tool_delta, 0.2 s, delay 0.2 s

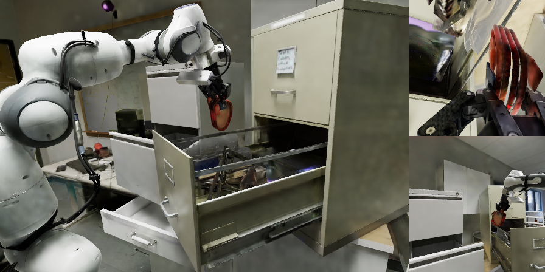R 56 92 856, 29 86 41, -76 -6 65, 32. Camera 589, -1 24 97, 100 5 0

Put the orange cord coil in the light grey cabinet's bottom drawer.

R503563489491502485469
